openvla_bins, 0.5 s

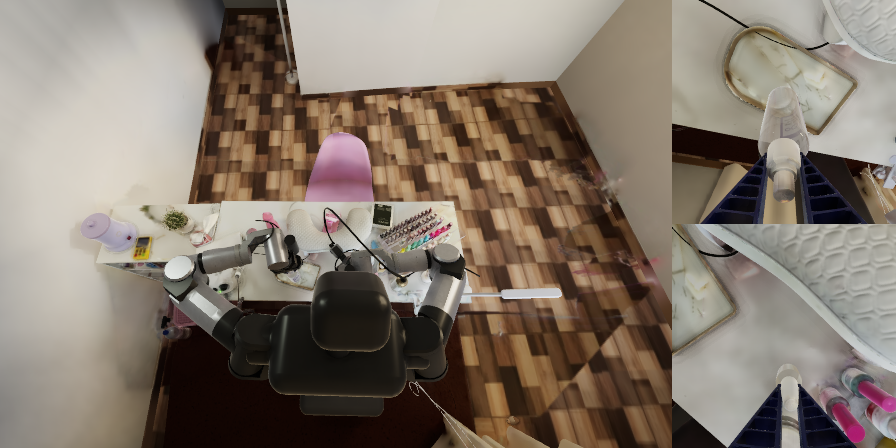R 33 182 1158, -25 9 97, 75 -61 25, 14. L -185 192 1087, 1 38 93, 97 -23 8, 28. Camera 1234, -1 -38 -92

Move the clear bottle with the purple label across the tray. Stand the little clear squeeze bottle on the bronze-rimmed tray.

128 125 120 128 128 128 20 121 126 129 128 128 128 39
